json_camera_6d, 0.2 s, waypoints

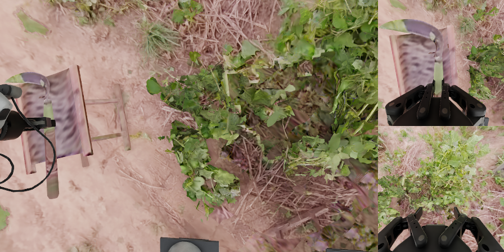R 571 157 427, 17 -47 87, 98 -2 -20, 90. L -425 -6 725, 22 -3 97, 97 -10 -22, 20. Camera 1033, -16 0 -99
{"right": {"position": [0.571, 0.157, 0.427], "rotation": [-0.108, -0.883, -0.456, 0.980, -0.018, -0.197], "gripper": 0.090}, "left": {"position": [-0.425, -0.006, 0.725], "rotation": [-0.101, -0.995, -0.008, 0.970, -0.097, -0.225], "gripper": 0.020}}

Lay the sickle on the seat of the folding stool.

{"right": {"position": [0.571, 0.157, 0.427], "rotation": [-0.108, -0.883, -0.456, 0.980, -0.018, -0.197], "gripper": 0.090}, "left": {"position": [-0.427, -0.008, 0.727], "rotation": [-0.094, -0.995, -0.015, 0.970, -0.089, -0.226], "gripper": 0.000}}
